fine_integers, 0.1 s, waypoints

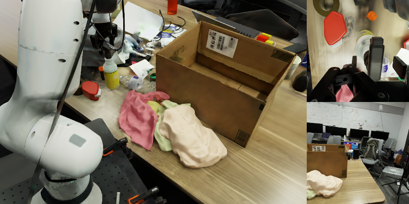R 332 545 220, -1 1 -100, 91 41 0, 65. Camera 41 -386 845, 35 61 -71, 87 -50 0
33213,54456,22002,-17076,-26255,-86,6549

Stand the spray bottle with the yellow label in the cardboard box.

33110,54022,20502,-17263,-26274,-80,6553
